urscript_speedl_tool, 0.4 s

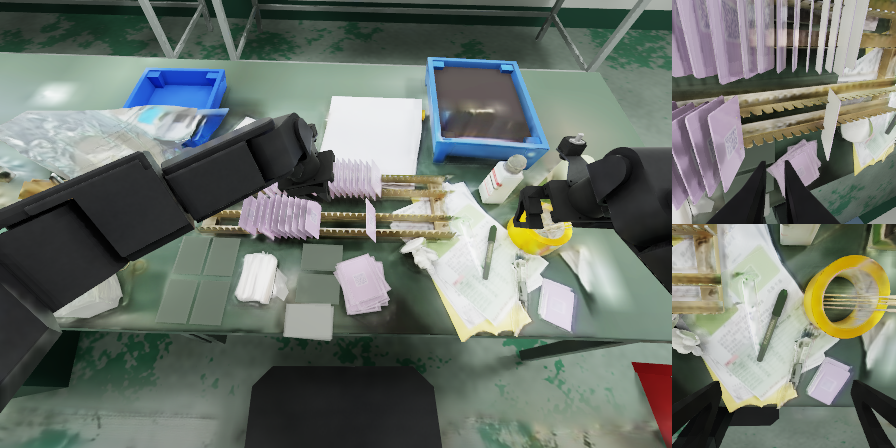R 368 447 261, 0 99 17, 100 0 0, 99. L -24 491 343, 34 94 -1, 94 -34 -4, 13. Base. Camera 618, 0 87 50, 100 0 0

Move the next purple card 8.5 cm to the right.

speedl(in_tool([0.000, 0.000, 0.000, 0.00, 0.00, 0.00]), a=5) # right
rq_move(2) # right
speedl(in_tool([-0.005, -0.089, -0.026, -0.10, -0.01, 0.02]), a=5) # left
rq_move(219) # left
set_base([0.000, 0.000, 0.000])
